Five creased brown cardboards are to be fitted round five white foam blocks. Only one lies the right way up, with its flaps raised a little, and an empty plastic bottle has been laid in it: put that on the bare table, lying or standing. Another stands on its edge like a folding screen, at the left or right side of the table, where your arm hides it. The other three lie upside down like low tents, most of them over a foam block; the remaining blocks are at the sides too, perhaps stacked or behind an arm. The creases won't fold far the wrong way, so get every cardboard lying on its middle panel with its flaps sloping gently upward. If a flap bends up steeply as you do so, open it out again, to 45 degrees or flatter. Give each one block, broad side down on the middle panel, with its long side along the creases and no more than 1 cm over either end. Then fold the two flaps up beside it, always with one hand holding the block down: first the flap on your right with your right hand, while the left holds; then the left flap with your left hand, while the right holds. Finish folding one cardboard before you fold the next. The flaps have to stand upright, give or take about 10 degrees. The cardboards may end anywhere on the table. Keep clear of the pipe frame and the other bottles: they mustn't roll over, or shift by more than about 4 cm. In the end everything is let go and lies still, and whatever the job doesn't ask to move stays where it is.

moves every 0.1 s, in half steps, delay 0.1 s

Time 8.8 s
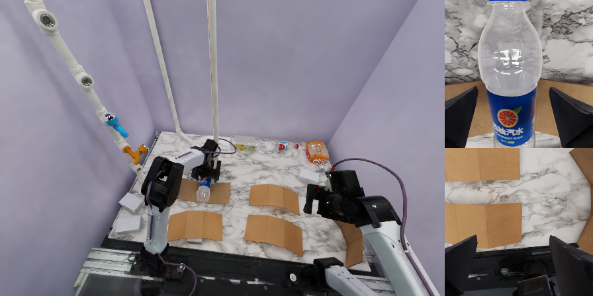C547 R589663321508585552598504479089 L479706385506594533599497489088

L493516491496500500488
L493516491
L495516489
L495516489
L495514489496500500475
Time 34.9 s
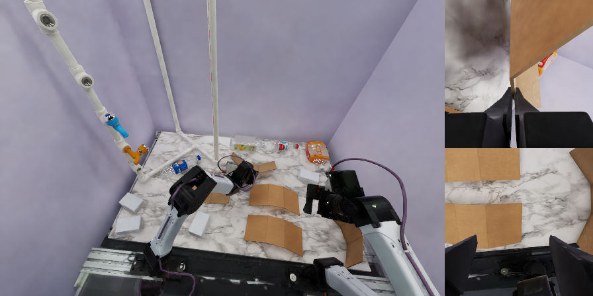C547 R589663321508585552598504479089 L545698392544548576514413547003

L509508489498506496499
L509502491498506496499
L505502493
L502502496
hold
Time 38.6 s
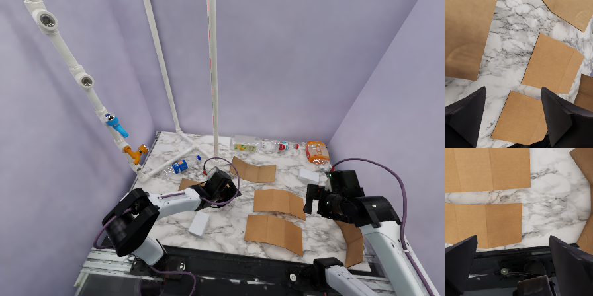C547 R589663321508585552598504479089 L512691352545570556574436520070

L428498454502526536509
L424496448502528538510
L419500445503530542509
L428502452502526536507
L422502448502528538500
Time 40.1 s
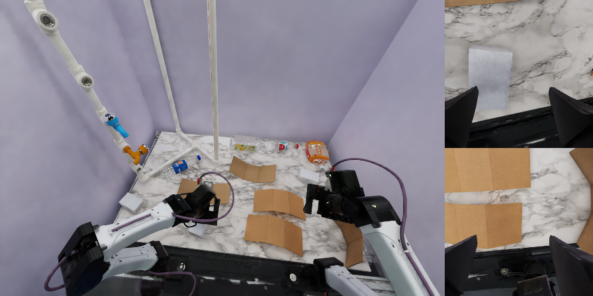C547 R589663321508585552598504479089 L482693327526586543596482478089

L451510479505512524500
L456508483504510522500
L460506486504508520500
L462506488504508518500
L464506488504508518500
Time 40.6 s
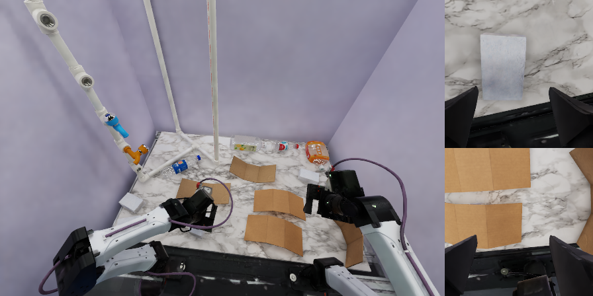C547 R589663321508585552598504479089 L477695324522588543595490471089

L464506488504508518500
L469504491504506516500
L473502495504504514500
L477500496503502512500
L480498498503502510500
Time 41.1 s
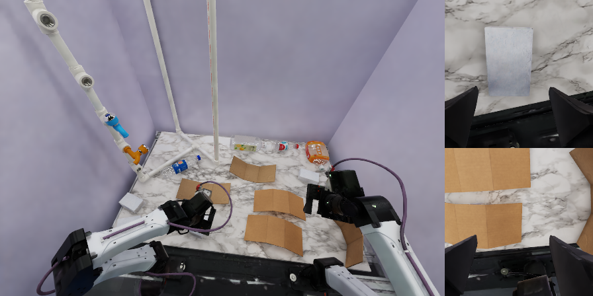C547 R589663321508585552598504479089 L474696322520588543595494468089

L480498498503502510500
L480498498503500510500
L482498500503500508500
L488500499501500506500
L494500501
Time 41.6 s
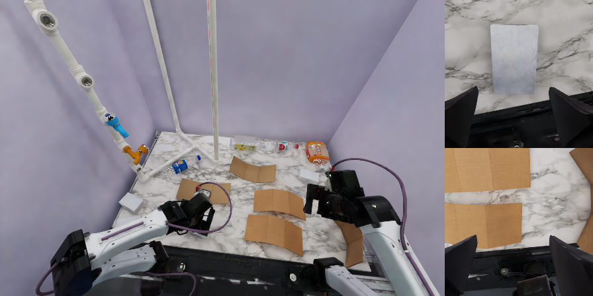C547 R589663321508585552598504479089 L472696322517588544594498467089

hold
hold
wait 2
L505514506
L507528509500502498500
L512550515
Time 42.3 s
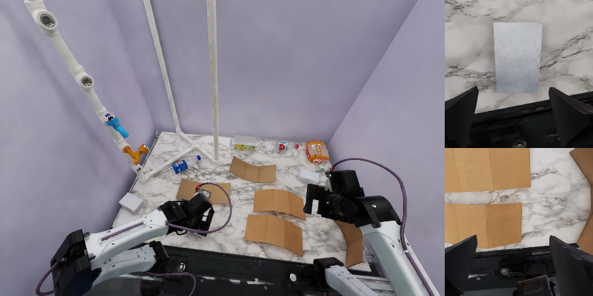C547 R589663321508585552598504479089 L472697321516589543594500467089

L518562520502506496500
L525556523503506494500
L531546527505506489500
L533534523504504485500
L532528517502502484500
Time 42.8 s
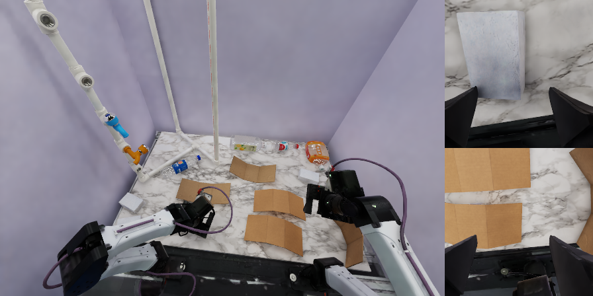C547 R589663321508585552598504479089 L470705324512589543593505465089

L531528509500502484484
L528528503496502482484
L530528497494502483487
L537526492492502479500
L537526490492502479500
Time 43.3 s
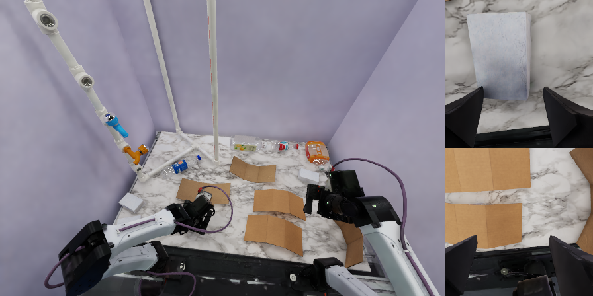C547 R589663321508585552598504479089 L469705327510587548593509465074

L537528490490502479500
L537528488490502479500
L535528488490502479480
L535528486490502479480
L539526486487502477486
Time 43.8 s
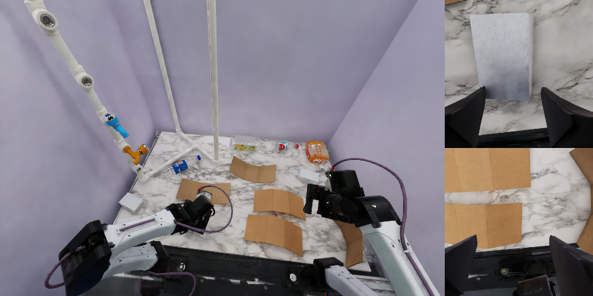C547 R589663321508585552598504479089 L469705328508586550593511466063

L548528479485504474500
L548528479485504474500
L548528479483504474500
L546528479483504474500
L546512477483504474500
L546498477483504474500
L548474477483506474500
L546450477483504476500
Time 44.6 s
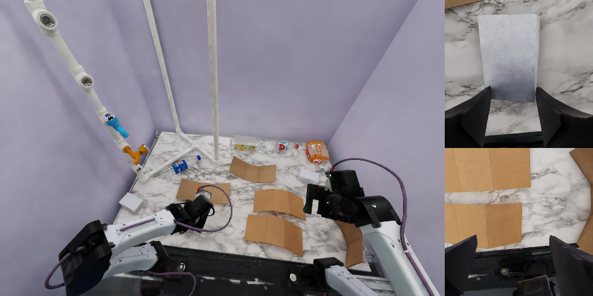C547 R589663321508585552598504479089 L468705328508586550593512466056

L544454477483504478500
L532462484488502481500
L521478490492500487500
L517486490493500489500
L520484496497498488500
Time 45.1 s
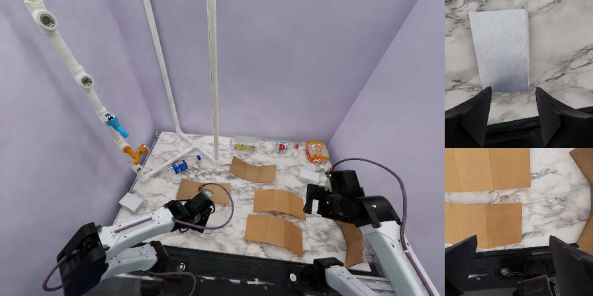C547 R589663321508585552598504479089 L472701325514589544593504463055

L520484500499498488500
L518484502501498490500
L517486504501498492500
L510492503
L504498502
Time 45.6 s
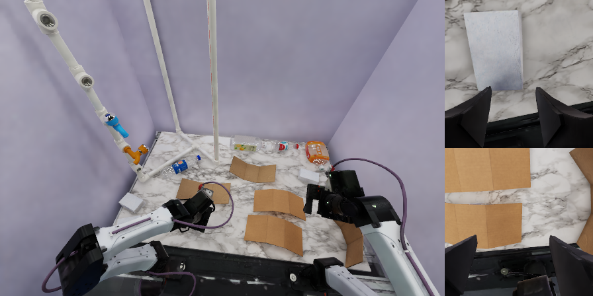C547 R589663321508585552598504479089 L474699325517589543593499464055

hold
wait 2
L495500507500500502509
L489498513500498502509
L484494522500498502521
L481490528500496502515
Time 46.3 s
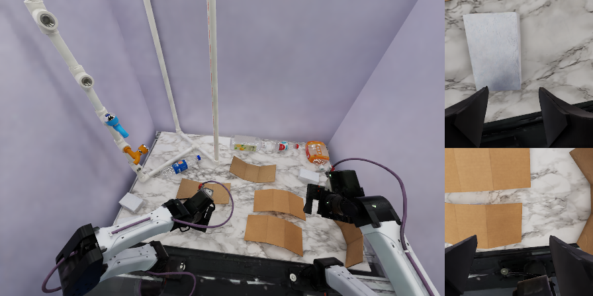C547 R589663321508585552598504479089 L474699326518589543594498465065

L481498530500498502522
L483508528500500502513
L489532523500504502509
L499550524
L502562522
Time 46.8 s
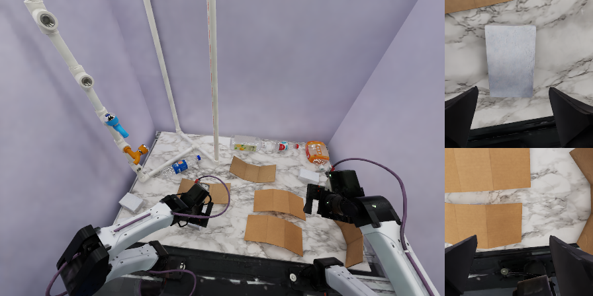C547 R589663321508585552598504479089 L471699331516589543595498469089

L500570516
L499552512
L501534512
L499520508504502500485
L494516503502502502485
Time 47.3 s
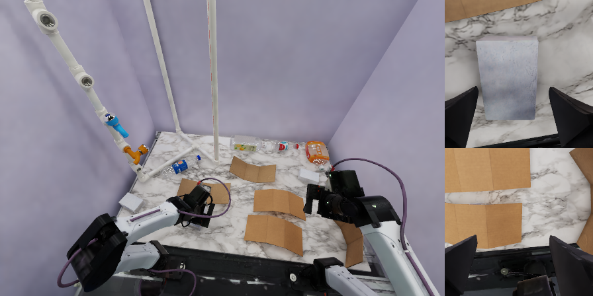C547 R589663321508585552598504479089 L472706333517589543595498468087

L490518499500502504488
L490518497
L489518495
L489516495
L490512497498500502480
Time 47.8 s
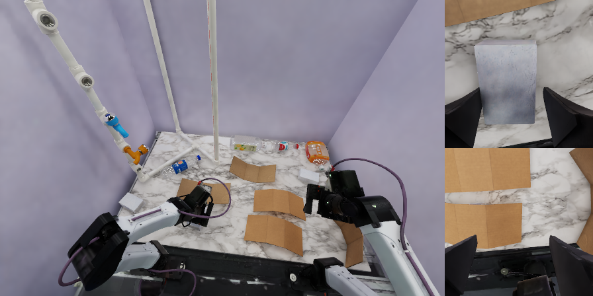C547 R589663321508585552598504479089 L472707333517588544594498467074

L494504501500500502480
L496502502500500500486
L500500500500500500493
L500500498500500500494
L500500498500500500494
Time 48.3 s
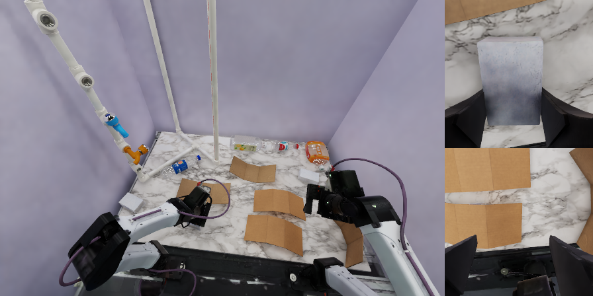C547 R589663321508585552598504479089 L471708333517589543594499467060

L500486498500500500504
L500472498
L500446498
L502422500
L507426505
L505446506
L498476496
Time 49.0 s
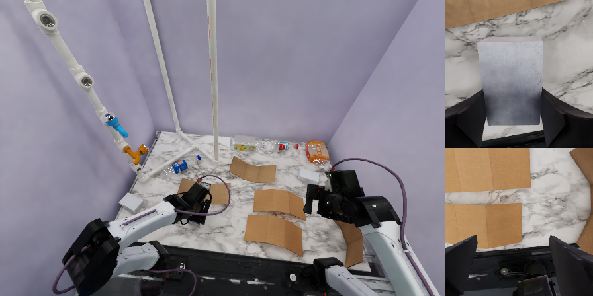C547 R589663321508585552598504479089 L472701334517588545594498467060

L495486492
L500484498
L502482502
L504482504
L507484505
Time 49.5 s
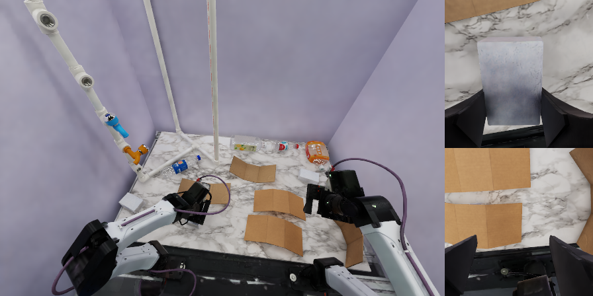C547 R589663321508585552598504479089 L471700333516589542594499467060

L504490504
hold
hold
hold
hold
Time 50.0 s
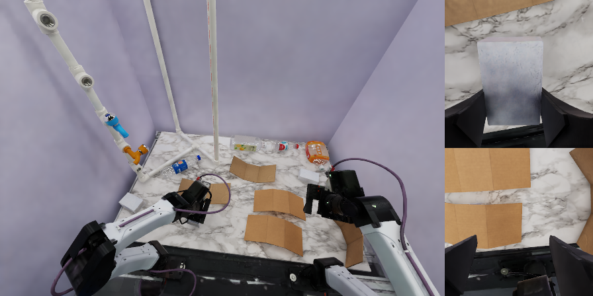C547 R589663321508585552598504479089 L471699333516589543594499467060

L505488530500494500500
L508478555500488500500
L511470581500484500500
L510472587498484500500
L507476582498486500500
L509478578496486500500
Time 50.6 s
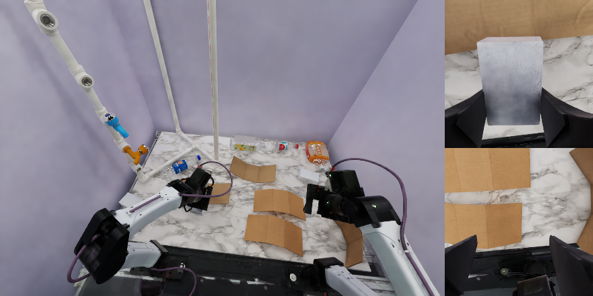C547 R589663321508585552598504479089 L473693346513588546597498476060

L508480572496488500500
L507486562494490503500
L503492548494490503500
L499500526494494503500
L496504521494494503500
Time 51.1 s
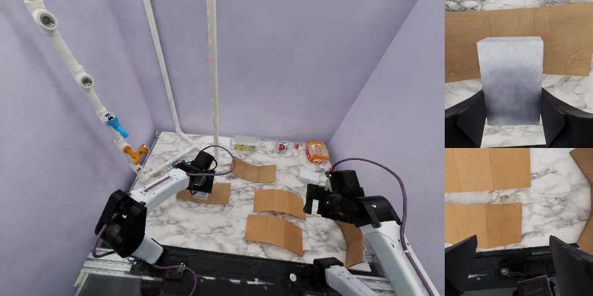C547 R589663321508585552598504479089 L476687360510587548598498483060

L494504517494494503500
L496502523494492503500
L498502520496492500500
L498504518496492500500
L496506515496492500500
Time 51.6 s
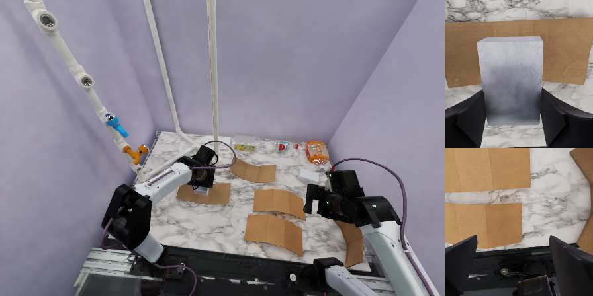C547 R589663321508585552598504479089 L476685364509588547599498485060

L496506517496492500500
L496506517496492500500
L495508513496494500500
L495510507496494502500
L494512503496494502500
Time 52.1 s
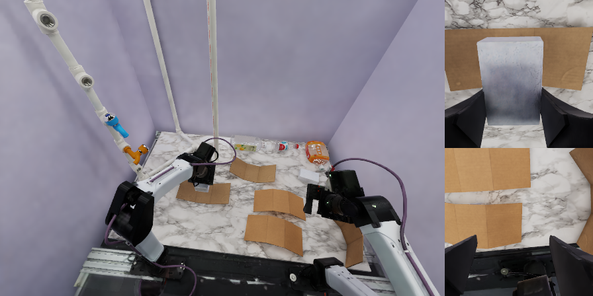C547 R589663321508585552598504479089 L476684367508588547599498486060

L496512500496496502500
L496512500496496500500
L496510502
L496510502
L496506500
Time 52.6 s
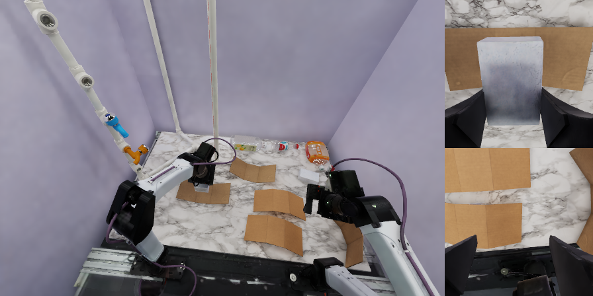C547 R589663321508585552598504479089 L476685367507588546599499487060

hold
hold
hold
L502516500500502500500
L504534500500504500500
L504560502
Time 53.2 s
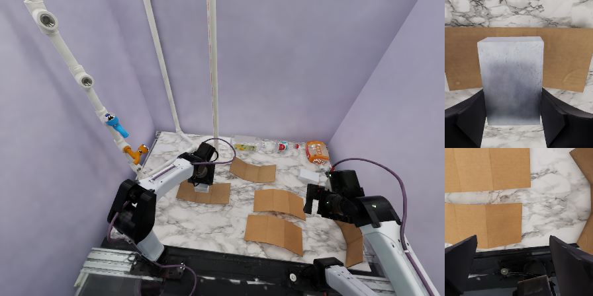C547 R589663321508585552598504479089 L476686367507589546599498489060

L504580500500506502500
L502578496498506502500
L504566500500506500500
L506552503504506498500
L506548503506506497500
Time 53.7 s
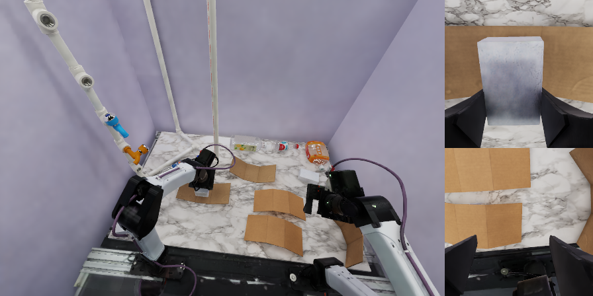C547 R589663321508585552598504479089 L476696367506589544599499489060

L504548498502506500500
L504538498
L504532498
L502532496
L501536492
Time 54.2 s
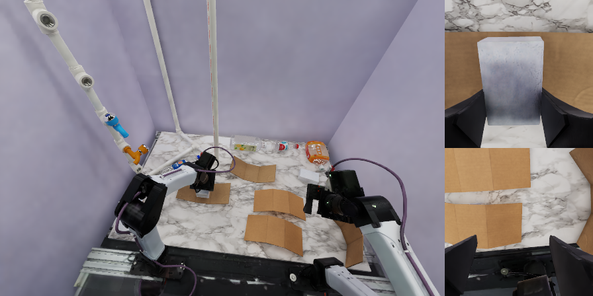C547 R589663321508585552598504479089 L476700368507589546599498488060

L499536490
L499536490
L499534492
L499530492
L499526490
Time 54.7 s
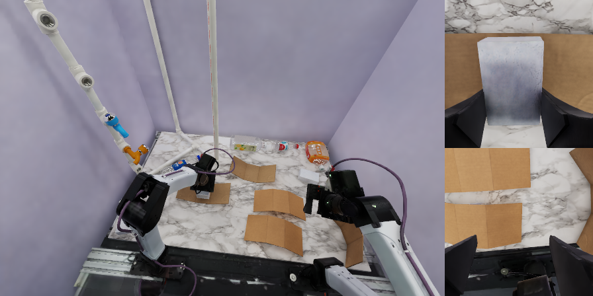C547 R589663321508585552598504479089 L476703368507589546599498488060

L499522490
L499520490
L499520490
L499520488
L499518488
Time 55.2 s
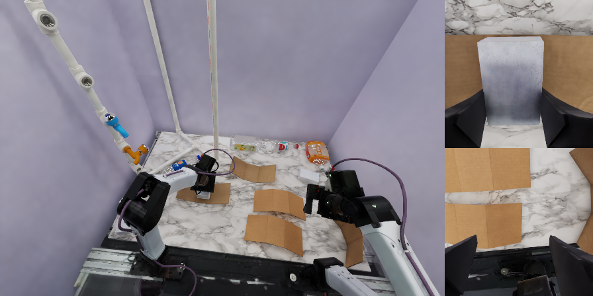C547 R589663321508585552598504479089 L476704368507588546599498488060

L501510492
hold
hold
hold
hold
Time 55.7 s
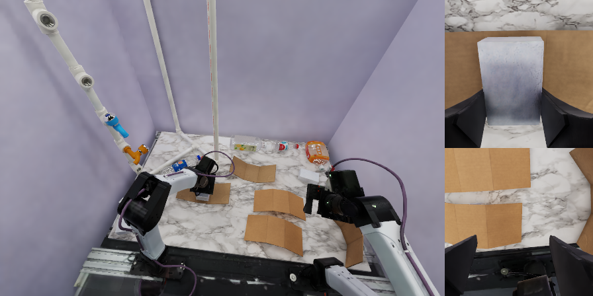C547 R589663321508585552598504479089 L476706368507589546599499486060

hold
L500500498500500500514
L500498500500500500507
L500492498500500500516
L500486498500500500508
